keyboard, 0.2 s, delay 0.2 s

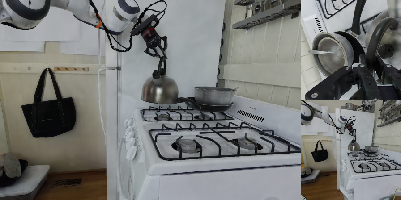R 64 -64 858, 54 82 -18, -79 57 23, 19. Camera 251, 1 17 98, 100 -4 0

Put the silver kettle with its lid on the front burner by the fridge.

> f10 x19
